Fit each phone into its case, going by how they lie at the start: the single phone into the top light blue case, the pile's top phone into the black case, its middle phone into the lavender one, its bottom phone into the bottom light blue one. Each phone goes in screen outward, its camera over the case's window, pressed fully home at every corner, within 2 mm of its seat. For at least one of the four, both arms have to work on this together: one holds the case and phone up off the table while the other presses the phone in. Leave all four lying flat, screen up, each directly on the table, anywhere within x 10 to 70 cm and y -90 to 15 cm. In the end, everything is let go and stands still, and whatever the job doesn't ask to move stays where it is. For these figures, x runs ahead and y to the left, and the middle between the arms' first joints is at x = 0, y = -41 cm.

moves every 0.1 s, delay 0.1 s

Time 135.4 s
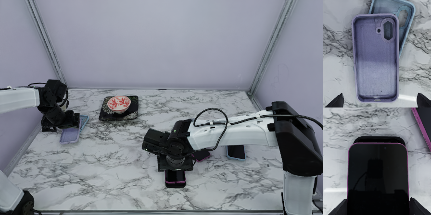C540 R517652345504594535600495501072 L399644384493594534598500520089

L500497503
L500498502
hold
hold
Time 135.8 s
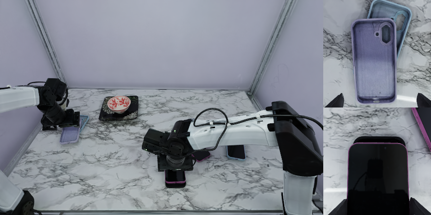C540 R517652345504594535600495501072 L400643385493594535598500520089

hold
hold
hold
hold
hold
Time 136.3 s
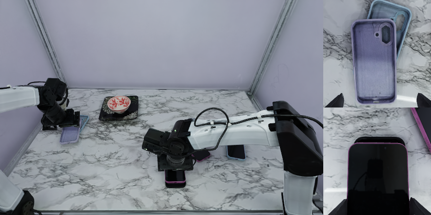C540 R517652345504594535600495501072 L400643385493594535598500520089

hold
R500502499 L499502503501500500500
R501504499 L498504507
R501505499499500499490 L496510512
R501507499499500498490 L493514517
R502509499499500497490 L492514518502500500500
R502511499499500497490 L493512517503500500500
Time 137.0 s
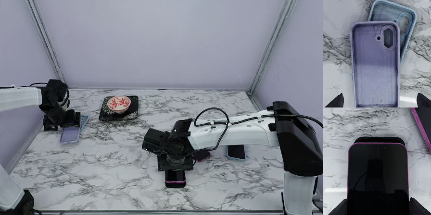C540 R517652345504594535600495501072 L398647387493594533598500521089

R502512499498500497490 L495509515503501501500
R503514499498500496490 L496507513503501501500
R503516499498500495490 L497507511
R503518498498500495490 L497506509
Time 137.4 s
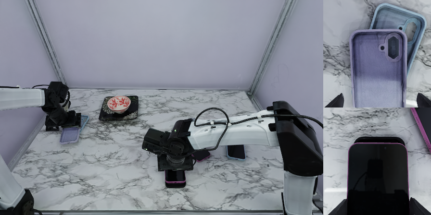C540 R517652345504594535600495501072 L397651391492594534598500522089

R503518498498500495490 L498506507
R503517499498500495490 L498506505
R503516499498500496490 L498506504
R503516499498500496490 L498508502
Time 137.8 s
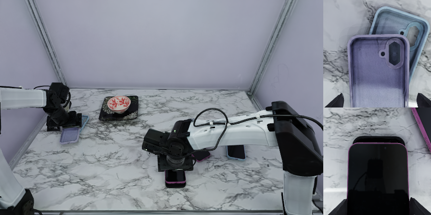C540 R517652345505594535600495501072 L396652393492593535598500522089

R503515499498500496490 L499510499
R503516499498500496490 L499511497
R502514499498500496490 L499510495
R502509499 L499510493
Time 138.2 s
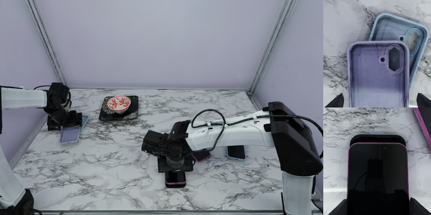C540 R518654345507594534600492501072 L396653394492593537598500522089

R500503499 L499510493
L499510493
L499508493
L500504496
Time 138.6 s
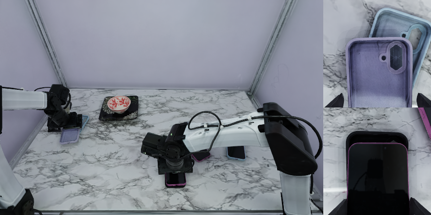C540 R518656345508594533600490502072 L396655393492593536598500521089

hold
hold
hold
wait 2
R499500500 L501500500499500500475
